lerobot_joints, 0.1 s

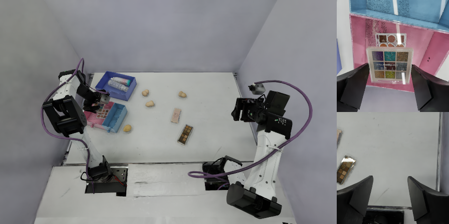R joints -26 52 66 -59 -20 -17, 224 -359 261, 75 2 -66, 1 -100 -2, 61. L joints 18 119 104 -82 18 116, 377 400 104, -1 -34 -94, -99 13 -3, 70. Camera -125 2 855, 52 -3 -86, -3 -100 2
{"right_j1.pos": -25.8, "right_j2.pos": 51.8, "right_j3.pos": 65.9, "right_j4.pos": -59.3, "right_j5.pos": -20.4, "right_j6.pos": -16.9, "right_grip.pos": 70, "left_j1.pos": 17.6, "left_j2.pos": 119.1, "left_j3.pos": 104.1, "left_j4.pos": -81.9, "left_j5.pos": 18.1, "left_j6.pos": 116.1, "left_grip.pos": 81}

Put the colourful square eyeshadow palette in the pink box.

{"right_j1.pos": -38.9, "right_j2.pos": 55.0, "right_j3.pos": 72.4, "right_j4.pos": -65.9, "right_j5.pos": -36.3, "right_j6.pos": -33.4, "right_grip.pos": 71, "left_j1.pos": 18.1, "left_j2.pos": 120.8, "left_j3.pos": 100.0, "left_j4.pos": -77.7, "left_j5.pos": 17.8, "left_j6.pos": 116.7, "left_grip.pos": 35}
